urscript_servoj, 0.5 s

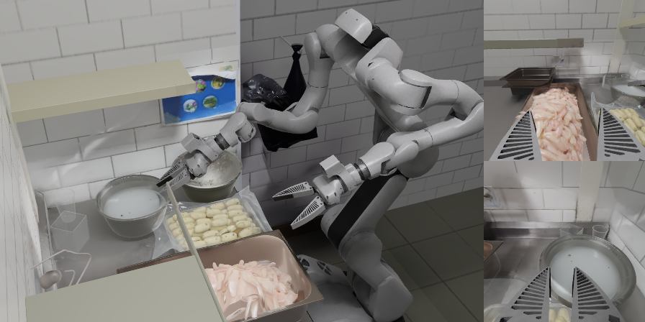R joints -48 -2 -17 -121 25 -61 -35, 634 -100 194, 85 1 -53, 1 -100 0, 41. L joints 127 -4 -8 -164 -6 18 -6, 345 258 287, 94 0 -35, 1 -100 1, 119. Camera 897 1425 1345, -28 -78 -56, -94 34 0
servoj([-0.8422, -0.0431, -0.3020, -2.1164, 0.4334, -1.0691, -0.6064]) # right
rq_move(168) # right
servoj([2.2133, -0.0628, -0.1449, -2.8686, -0.1074, 0.3078, -0.1030]) # left
rq_move(2) # left

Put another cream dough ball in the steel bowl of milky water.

servoj([-1.1757, -0.1143, -0.5515, -2.3016, 0.3218, -0.8989, -0.7037]) # right
rq_move(165) # right
